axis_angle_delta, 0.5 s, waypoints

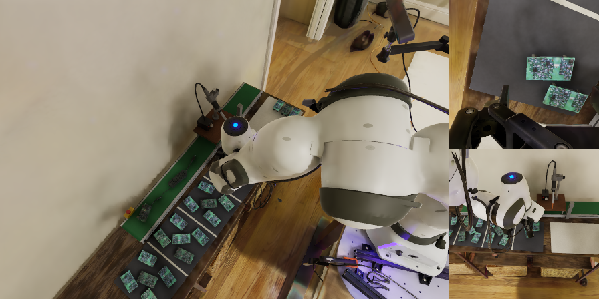R 524 9 76, 5 -15 -99, 97 25 1, 88. Camera 311 430 993, 27 -43 -86, -85 -53 0

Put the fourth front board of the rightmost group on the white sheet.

position: 0.5 0.5 -1.9; rotation: -0.83 0.52 -0.19 1.6
